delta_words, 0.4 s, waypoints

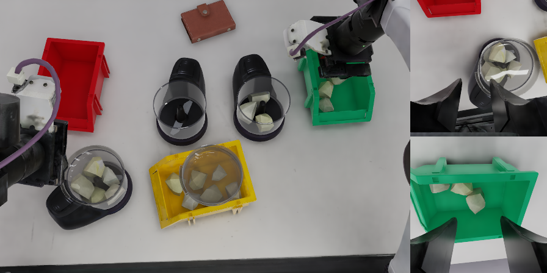R 258 765 452, -26 96 11, -13 -15 98, 62. L -252 696 229, 10 81 57, 99 0 -17, 40. Camera 868, 0 93 36, 100 0 0

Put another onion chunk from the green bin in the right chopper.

R right 7 up 3 away 4 tipaway 1 cw 1 tipright 1 close 1 L right 0 tipaway 0 open 1
